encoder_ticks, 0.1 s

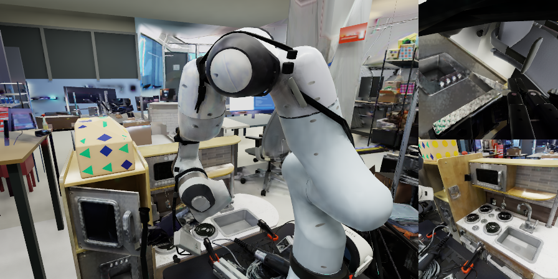R joints 82 24 -40 -149 142 125 -96, 345 384 242, 25 80 -55, -30 61 74, 0. Camera -315 433 769, 88 -40 -26, -41 -91 0
2979,2321,1594,348,3661,3467,956,0

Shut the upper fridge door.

2936,2340,1610,386,3701,3529,1064,0
